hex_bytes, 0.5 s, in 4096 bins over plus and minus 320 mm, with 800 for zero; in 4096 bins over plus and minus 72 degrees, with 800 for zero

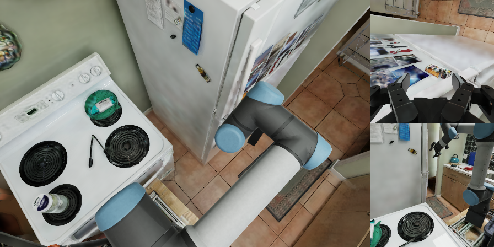R 231 689 357, 42 65 64, -35 76 -54, 68. Camera 1099, 0 92 40, 100 0 0

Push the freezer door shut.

8187FD7C97FA7F9800000
